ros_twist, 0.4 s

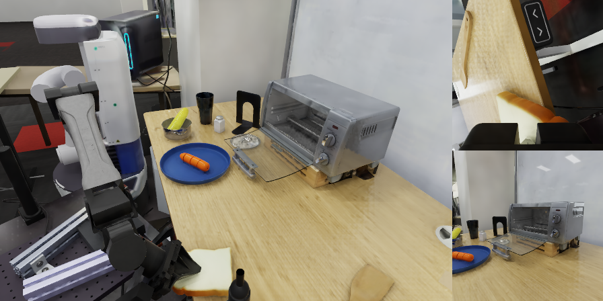R 51 -327 27, 46 -58 -67, -41 53 -74, 0. Camera -186 -650 562, 61 60 -52, 70 -71 0

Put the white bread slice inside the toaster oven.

twist: {linear: {x: -0.075, y: 0.068, z: 0.064}, angular: {x: -0.28, y: -0.22, z: 0.05}}
gripper: {position: 0.000}
